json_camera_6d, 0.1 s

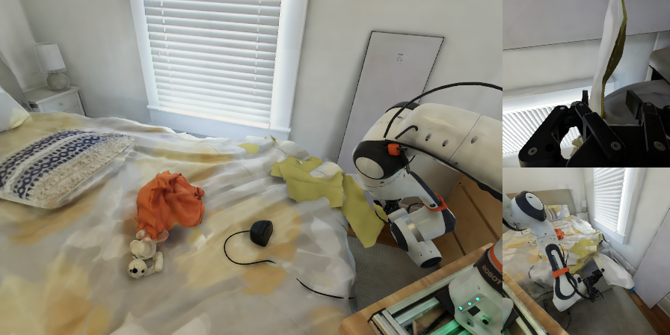R 553 124 1130, -6 -53 85, -20 84 51, 57. Camera 712, 4 -83 -56
{"arm": {"position": [0.553, 0.124, 1.130], "rotation": [0.979, 0.136, 0.152, -0.195, 0.840, 0.507], "gripper": 0.057}}

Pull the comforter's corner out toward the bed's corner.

{"arm": {"position": [0.554, 0.112, 1.141], "rotation": [0.982, 0.113, 0.150, -0.177, 0.829, 0.530], "gripper": 0.057}}
